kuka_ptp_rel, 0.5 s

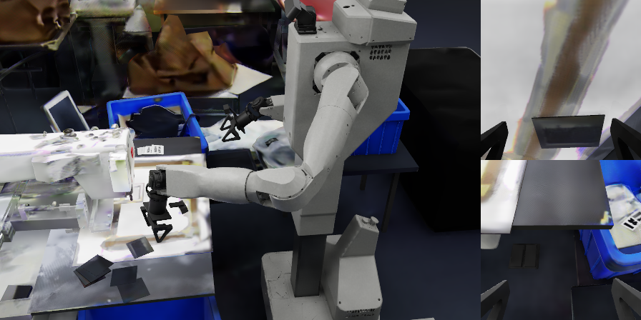R joints 38 -4 -3 136 -5 -46 0, 370 -242 423, 80 1 -61, 1 -100 0, 89. L joints 58 56 -73 -86 -41 -35 66, 647 352 415, 19 7 -98, -36 93 0, 89. Torso joints -162. Base. Head -8 55. Camera 481 1591 1540, -8 -82 -56, -99 10 0

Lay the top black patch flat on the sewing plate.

L: PTP_REL {A1 2.13, A2 -4.57, A3 0.33, A4 11.64, A5 4.17, A6 -5.24, A7 1.63}
L: GRIP(90.0)
